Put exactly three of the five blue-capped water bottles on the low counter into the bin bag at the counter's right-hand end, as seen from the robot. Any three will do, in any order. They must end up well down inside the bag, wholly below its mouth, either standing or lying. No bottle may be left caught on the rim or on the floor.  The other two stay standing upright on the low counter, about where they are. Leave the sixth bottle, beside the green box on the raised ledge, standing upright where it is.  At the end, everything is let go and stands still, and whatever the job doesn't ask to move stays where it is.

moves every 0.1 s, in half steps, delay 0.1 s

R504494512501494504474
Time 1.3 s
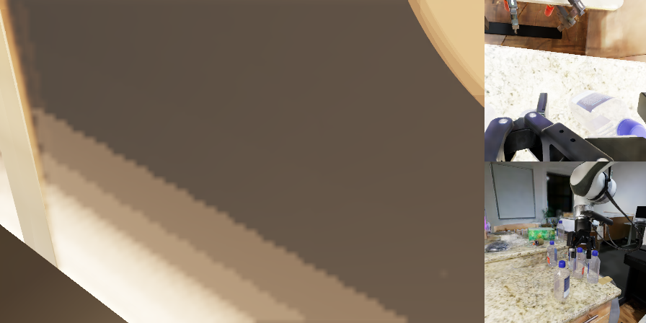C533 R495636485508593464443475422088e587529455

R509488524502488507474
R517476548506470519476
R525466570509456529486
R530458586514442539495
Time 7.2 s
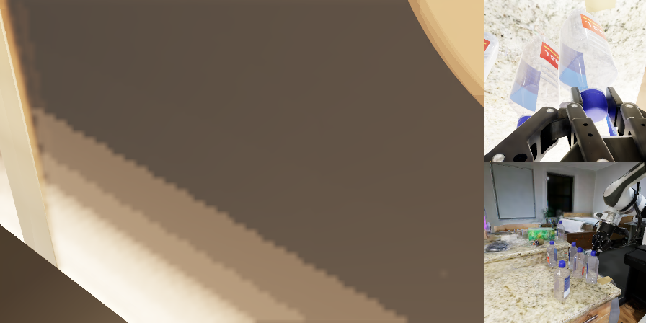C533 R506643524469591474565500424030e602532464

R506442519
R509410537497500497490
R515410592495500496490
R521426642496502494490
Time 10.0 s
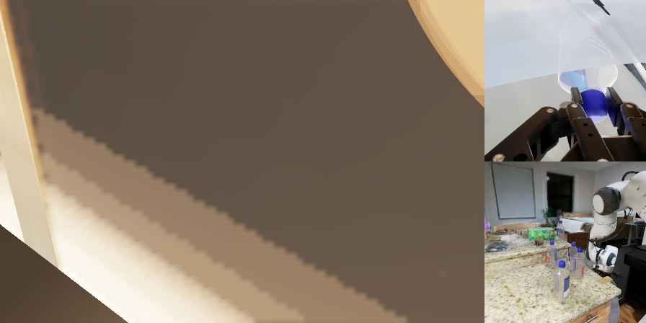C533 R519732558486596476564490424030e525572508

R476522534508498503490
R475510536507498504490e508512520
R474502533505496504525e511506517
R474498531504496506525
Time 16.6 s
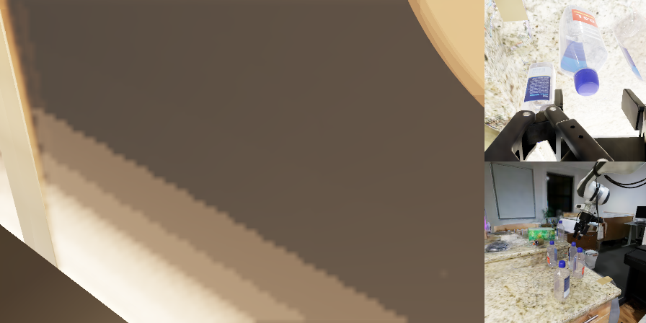C533 R472633555469591472564498423062e557534480

R486558487506498502500
R492542491506498502500
R498526495505498504500
R499516497505498504500
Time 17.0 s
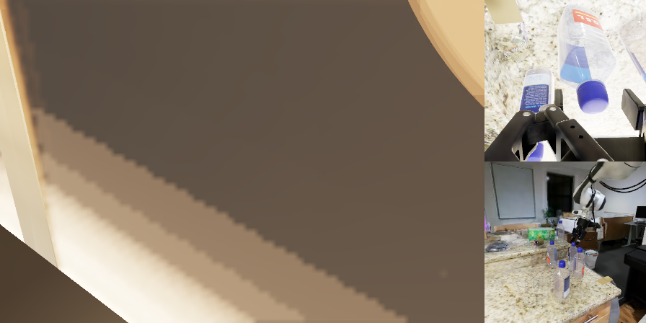C533 R469641553471591472564497423062e553535480

R501510498505498504460
R501508498505498504460
R501508498505498504460
R501508498505498504460
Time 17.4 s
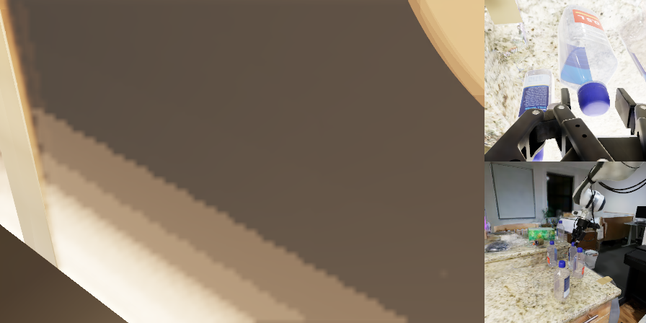C533 R469642553471591472564497423045e552535480

R503508499505498504460
R503506497505498504469
R506506496503498503469
R508506496501498503469
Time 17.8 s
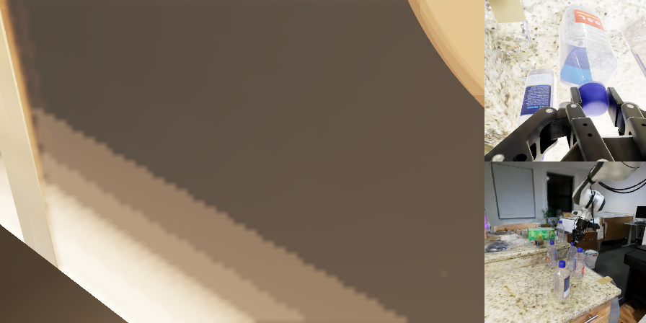C533 R468642553470591473565499424031e553535480

R508506496
R507506498
R505506498
R505506498
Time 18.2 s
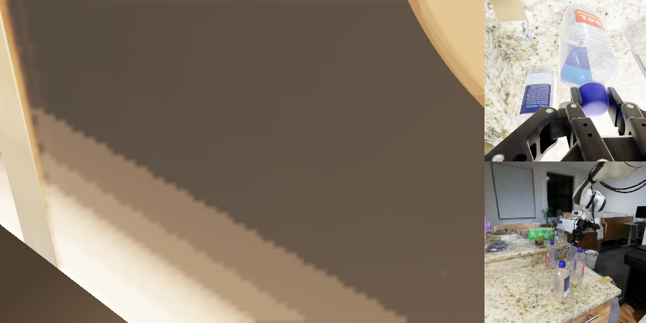C533 R469642553469591474565500424031e554535480

R505506498
R505506498
R505506498
R504506499
R504506499
R504506499
R504506499
R504506499
R504494499
R504480499
R518448510500500500490
R531416521
R570418556504500501490
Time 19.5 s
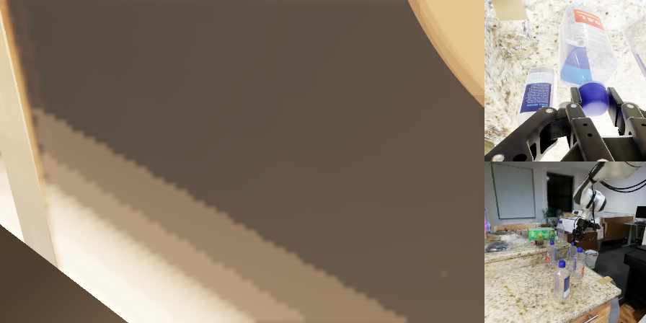C533 R469641553468591474565501424031e555535480

R606428585503500503490
R633450605503500503490
R645468613504498501490
R636498610
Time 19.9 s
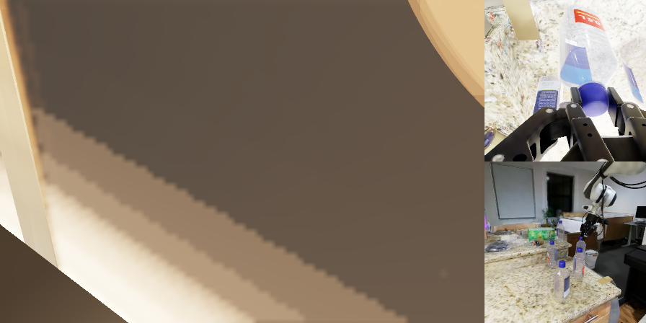C533 R483633565464590477564506423031e560533481

R619522604501496498490
R576572581
R536614561
R502644539498496495490
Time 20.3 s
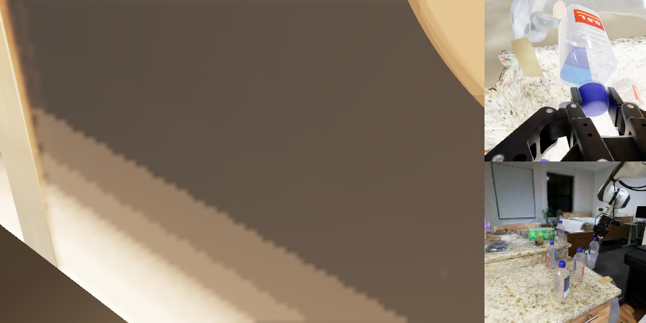C533 R502639578462590479563509423031e560535485

R485660531500496494490
R478664526
R480662523
R483658524
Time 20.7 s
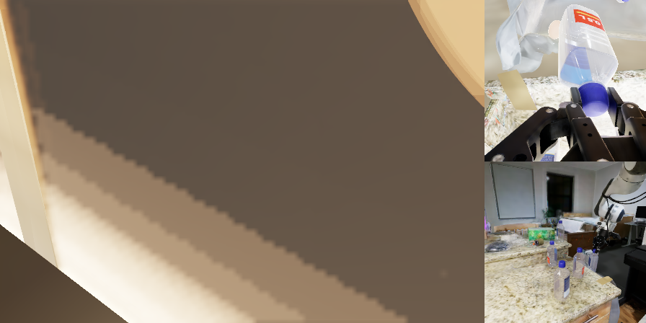C533 R502663580464591478564507424031e549542494

R483656526e441582575
R482654528e448588577
R476652532
R472648533
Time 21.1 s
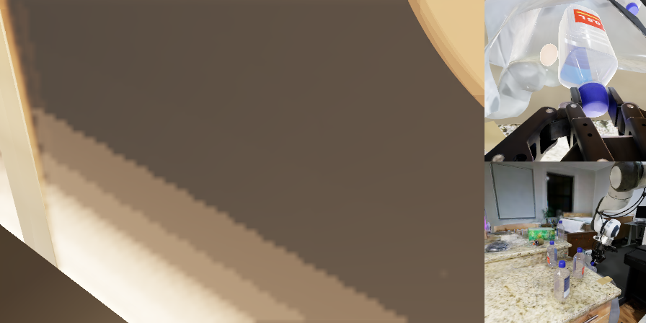C533 R501689580465591478565506424031e540553503

R468648531
R463644528506500496490
R460640524510500489490
R457630521515500486490e454596531
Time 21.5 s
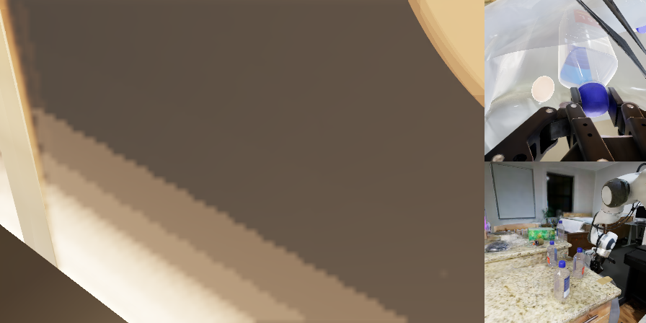C533 R500711580467592479564506423031e533566511

R454620518516498484490e455592521
R454600516513500487490
R459582520510502491490
R466556524506504496490
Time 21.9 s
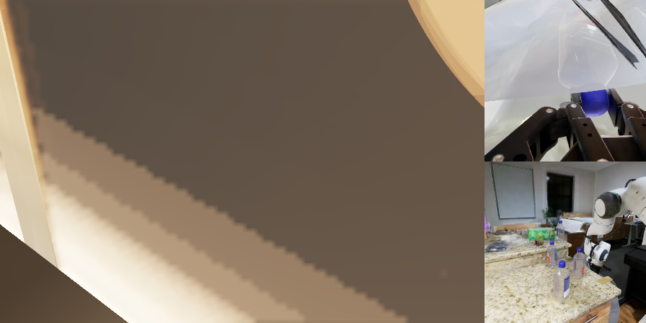C533 R497730578475596485566506425031e527577514

R470538526505504498490
R470520526504506501490
R472510526
R474504525502504501524
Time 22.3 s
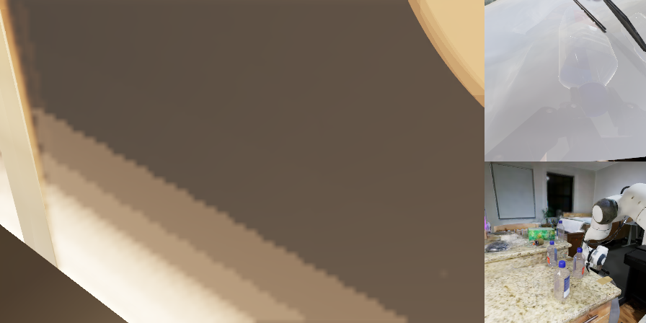C533 R496736578477596487566506425031e525583515

R478502526502504501524
R479502524502504501524
R480502523502504501517
R478502520500504500508
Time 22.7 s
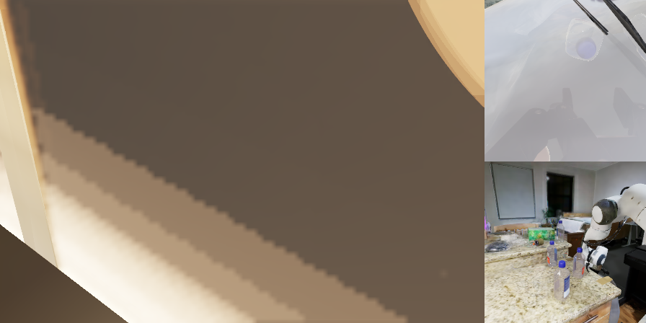C533 R496737579477596488566506425051e525583515

R478500520
R482500517e500510506
R489502509
R495502502
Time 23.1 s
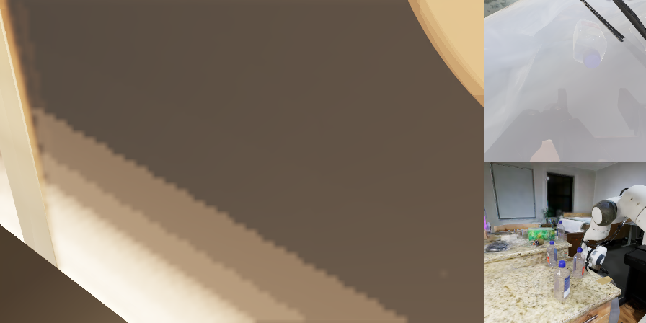C533 R493736581476596489564507424055e525584515

hold
R502500494
R502498494
R501496496
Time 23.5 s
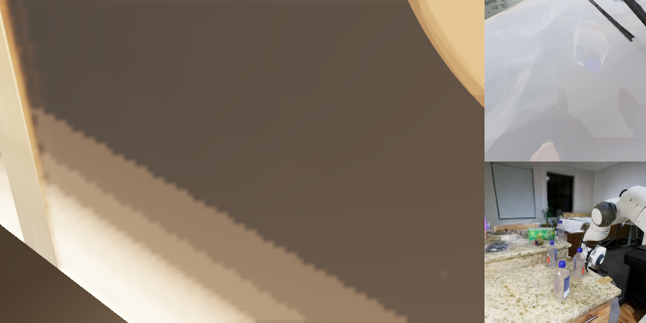C533 R493737582477597489564507424055e524585516

R501496498
R501496498
R500496500
R500496500
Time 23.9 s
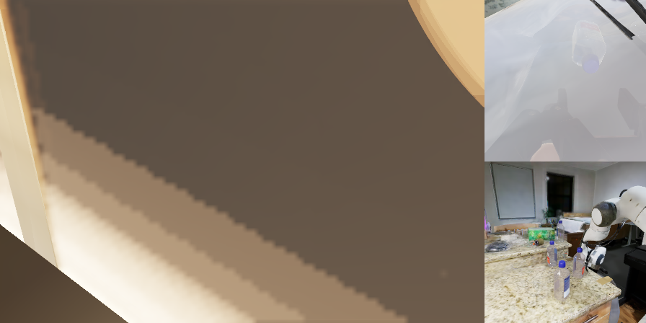C533 R493737581477597488565506424055e525585516

R498496499
R498496499
R499496497
R499496497
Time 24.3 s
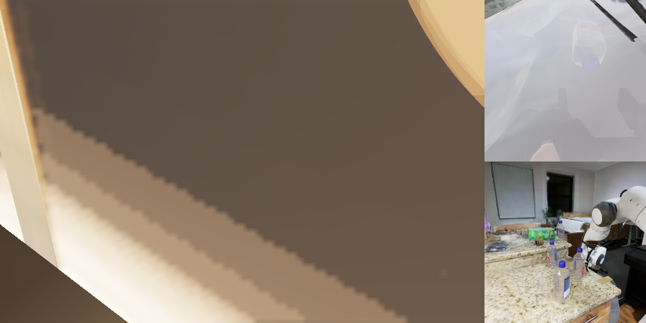C533 R493737582476596488564506424055e525585516

R501496498
R501496498
R501496498
R503498499
R503498497
R503498497
R503500497
R503500497
R503500497
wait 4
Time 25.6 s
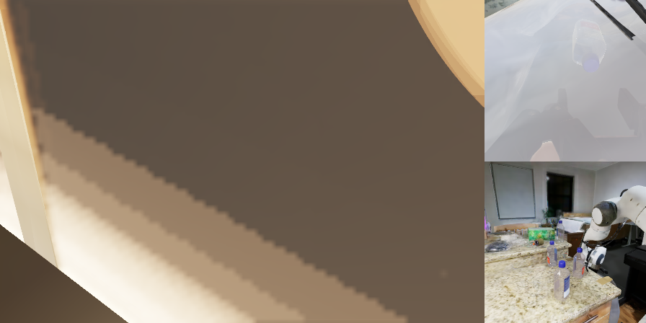C533 R493737581476596488564506424055e525584516

hold
R502486501
R503474503
R511436506
R520404511
R528362512
R532334511
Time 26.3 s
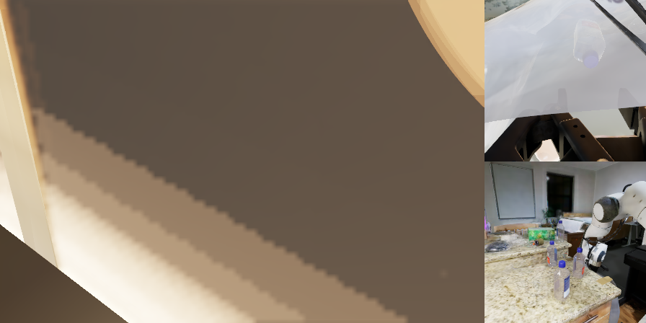C533 R494729583476596488565507425055e527578514

R529318502
R524312491e557368433
R517312482e563374427
R514316477
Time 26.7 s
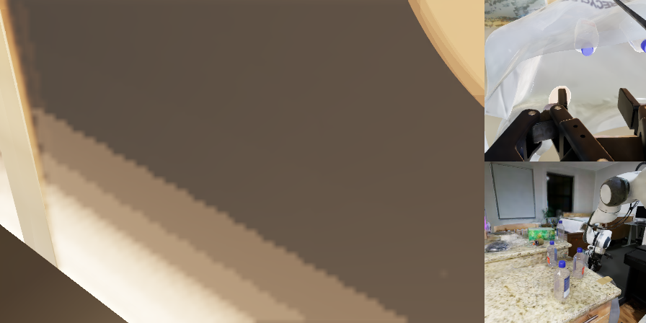C533 R498703587476596488566507425055e534562508

R513316475496504501500
R510318476495504502500
R510320478493504502500
R510320482493506502500
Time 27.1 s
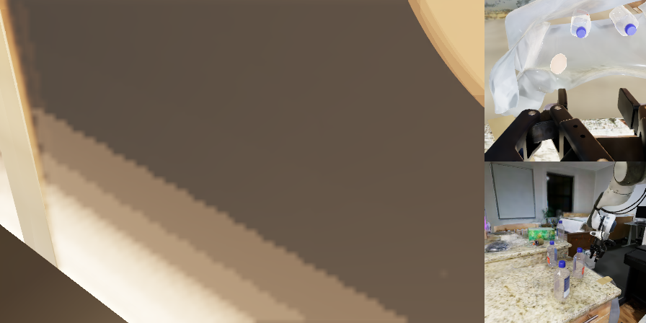C533 R500675585475596486566506426055e545547498

R508322484493506502500
R505322485492504504500
R496326469490504503500
R488330456490504503500
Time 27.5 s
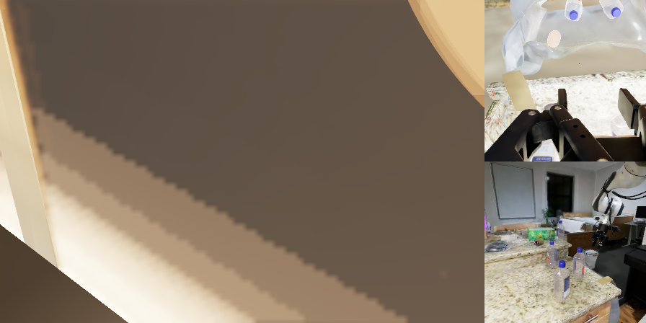C533 R503648581473594482566504425055e556537489

R471364418493504502506
R459396385493504502506
R448446355493504502506
R445484333493504502500
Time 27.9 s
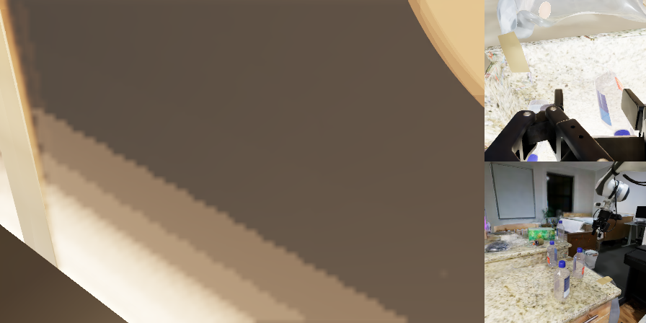C533 R501628569471593477566502425061e568532480

R448506338493504502500
R451516352497506503500
R460514381499506504500
R467510404501508504500
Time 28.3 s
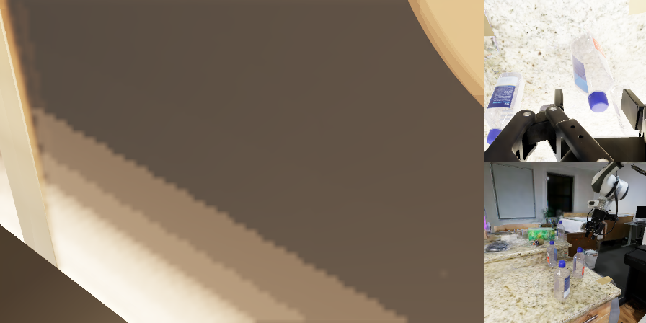C533 R493628544472592472567498426061e578529470

R475504438502508505500
R479500461503508503500
R482498485503508503500
R484498499504508501500
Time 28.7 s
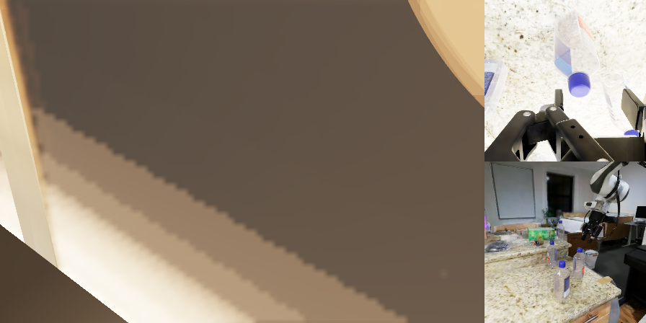C533 R491629533471591471567498426061e584529465

R483498507504506501500
R483498511504506501500
R481498512504506501500
R481496512504506501500
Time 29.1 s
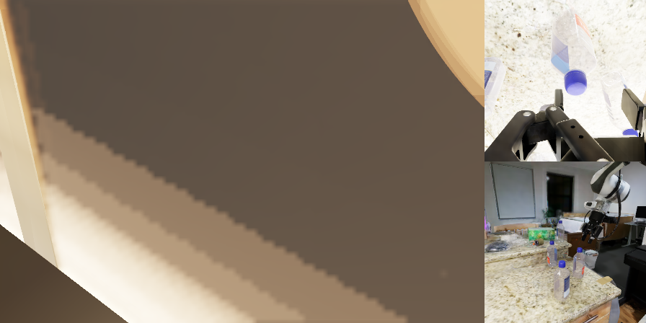C533 R491629532470591472567499426061e586529465

R484498509
R489498507
R496500507
R500500506
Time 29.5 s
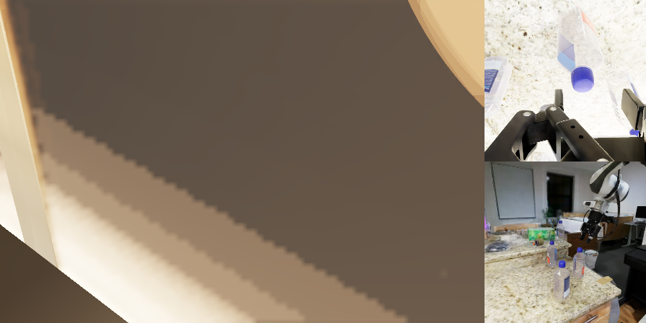C533 R489629532469591474565500424061e586529465

R500500506
R501500504
hold
hold
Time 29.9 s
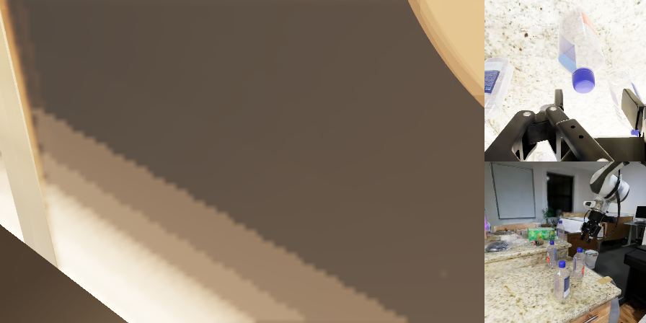C533 R489629533469591474565500424061e586529465

hold
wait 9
R497508497
R494518494
R486542487
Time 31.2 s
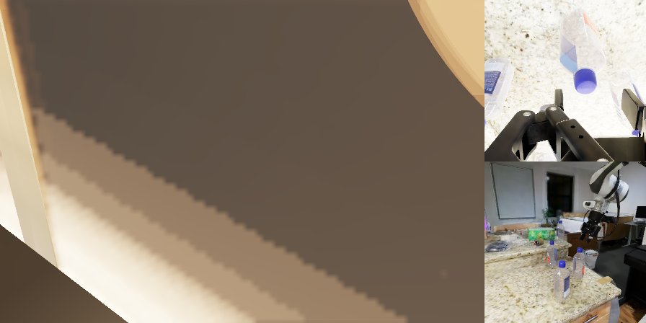C533 R489629533469591474565500424061e585529466

R477562481
R473570480
R472572478
R479556482
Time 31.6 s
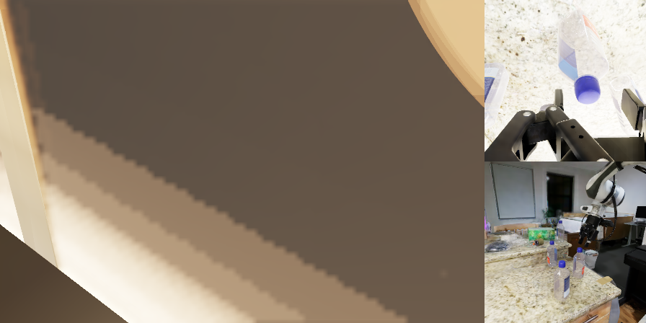C533 R487636531471592474565498424061e581529467

R484540486500500506500
R489524490499500508500
R490516492499500508500
R492510493499500508460
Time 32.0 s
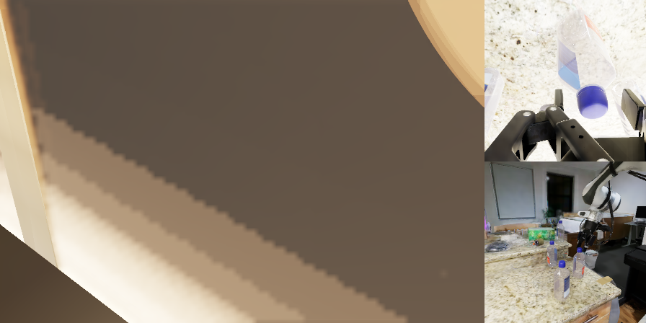C533 R485642530472592473565497424061e577529469

R494508494501502509460
R494506494501502509460
R494506492501500509460
R494506492500500506460
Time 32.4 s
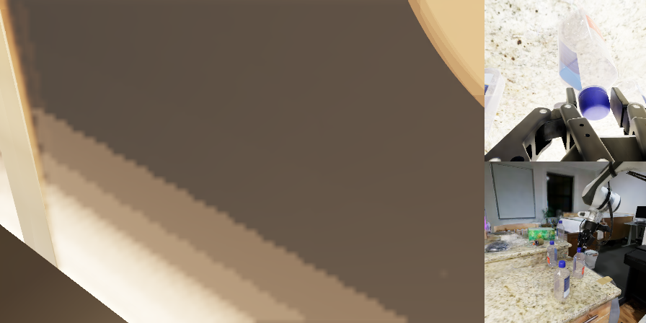C533 R485642530472592473565498424035e577529469

R494504492500500506469
R498504493500500506469
R500504494501500504469
R504504495
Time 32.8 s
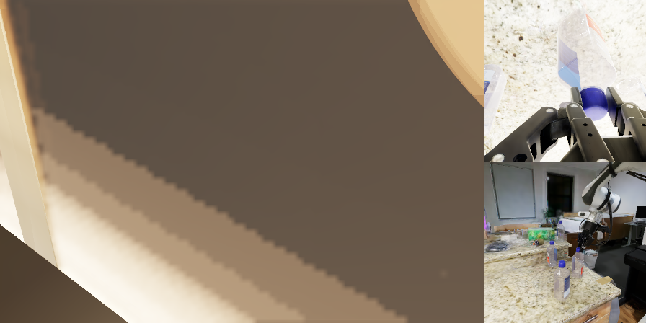C533 R484642530470591473565499424031e577529469

R506504496
R506504496
R505504498
R505504498
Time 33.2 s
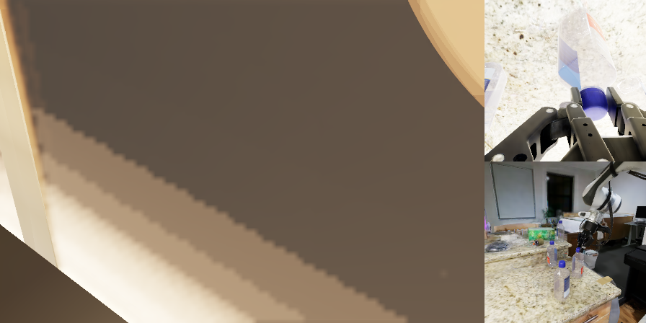C533 R484642529468591474565501424031e578529468

R503504499
R503504499
R503504499
R503504499
R503504499
R503504499
R503504499
R504492499
R504480499
R509446511
R515414524
R539410571
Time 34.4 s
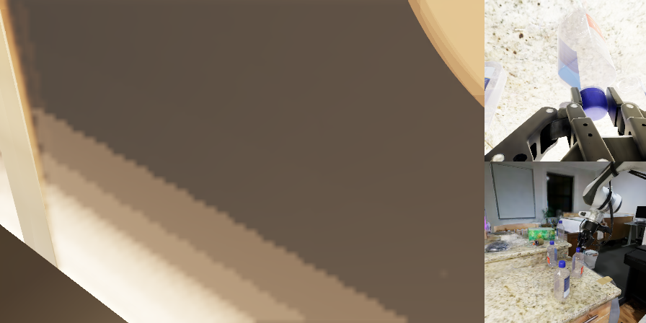C533 R484641529468591474565501424031e579529468

R560420616
R578444649
R585468666500500494490
R582486674499498491490
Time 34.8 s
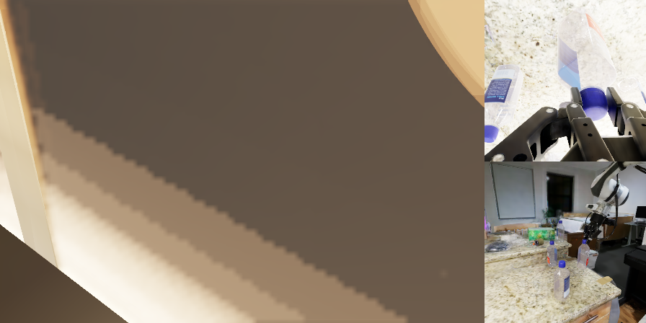C533 R492631543465590474564503423031e580529469

R577496676499496489490
R564526664499496491490
R552554651498496493490
R531596608496496492490
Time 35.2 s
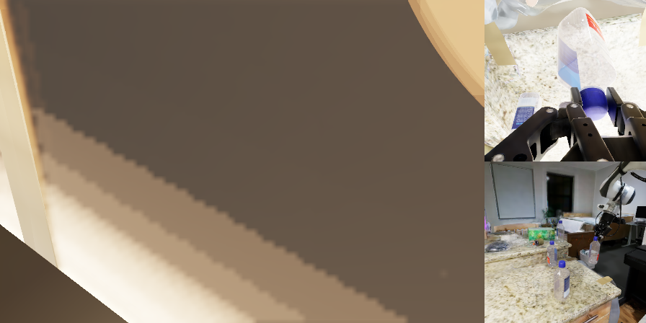C533 R505633565465591475563503423031e572531477

R513628572496496492490
R498646542496496492490
R492652531500496494490
R489652526
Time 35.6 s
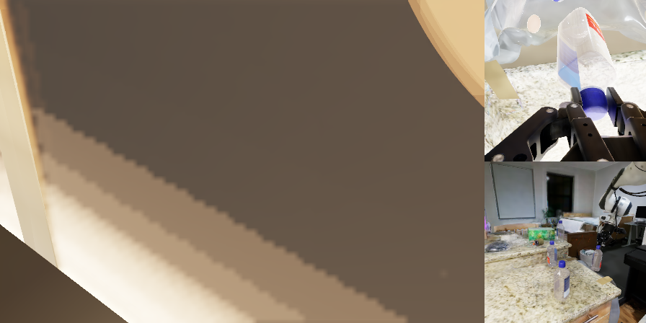C533 R509653573467591473564501423031e559536488

R491652520
R494650519
R495650520
R493652521
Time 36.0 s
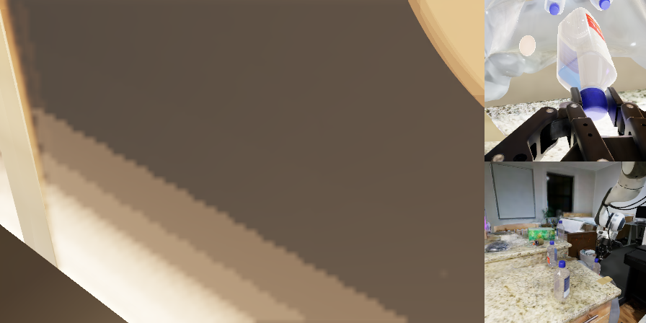C533 R509677573469591473565500424031e548545498

R490652522
R486648523
R479646524503498499490
R473640524509498492490e457594559
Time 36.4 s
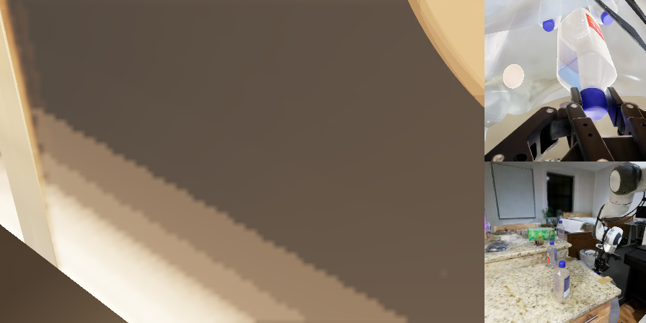C533 R510701571469591473564499423031e540555506

R469636523513498487490e456592548
R464624519515498486490
R463614517515498486490
R464594519514498490490
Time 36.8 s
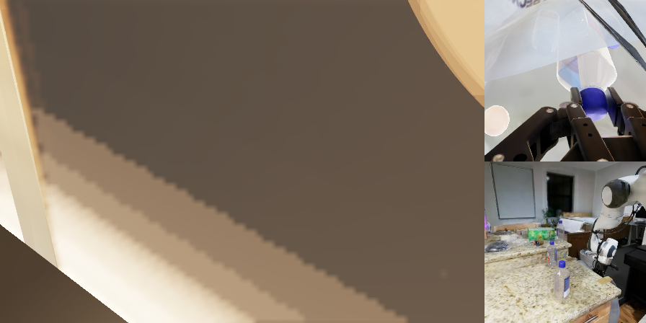C533 R509722570476594477565498424031e534567513

R467580523511500491490
R468556525510500495490
R471538528507500498490
R473520531e495528513
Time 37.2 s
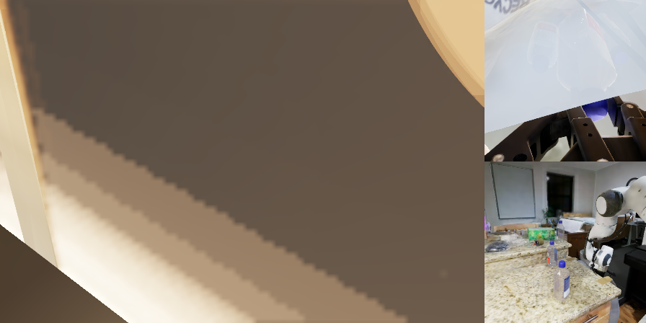C533 R508735568481597481565498424031e529575514

R473510531e500518513
R473502529504500501524
R478500528504500501524
R480498529502500501524
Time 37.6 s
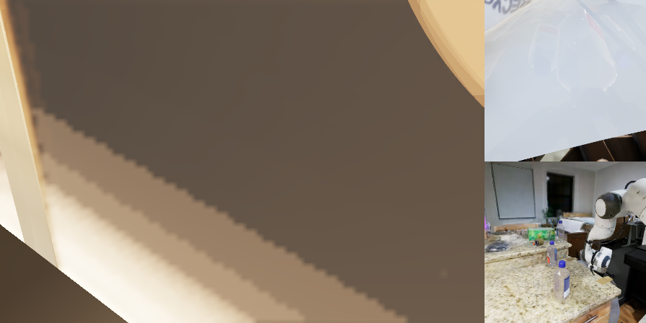C533 R507737568482597483565499424034e528578515

R478498526502500501517
R479498524502500501508
R481498525
R484500522
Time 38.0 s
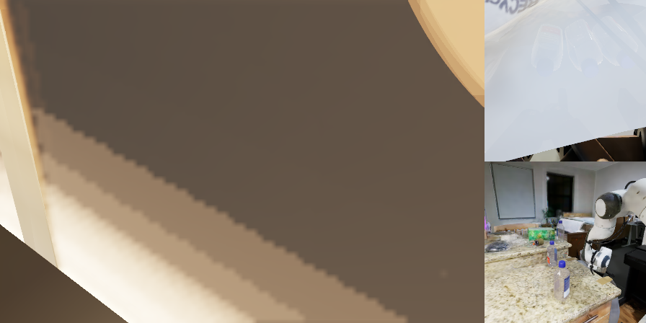C533 R506737569481597484565500424055e528578515

R489502513
R496504505
hold
hold
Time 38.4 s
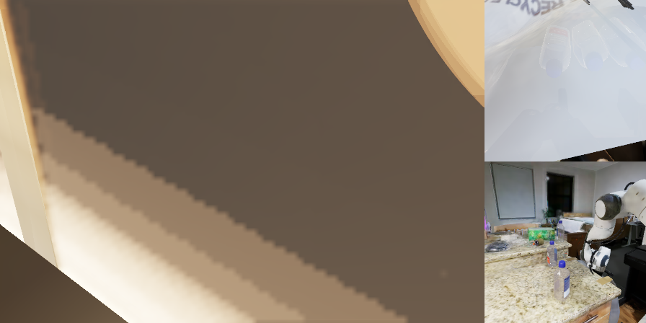C533 R504737572482597485565500424055e528579516

R499498496
R499496497
R499496497
R499496497
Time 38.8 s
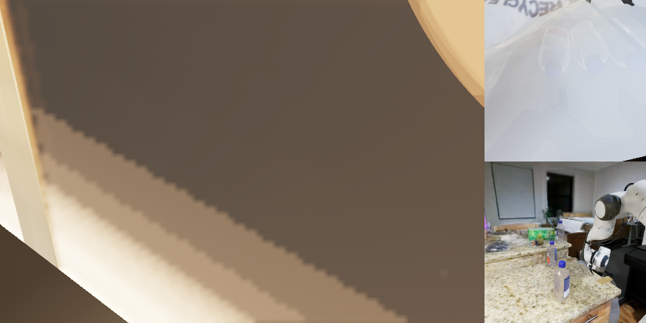C533 R504737572482597484565500424055e528579516

R501496498
R501496498
R501496498
R500496500
R500496500
R500496500
R500496500
R500496500
R500496500
R501496498
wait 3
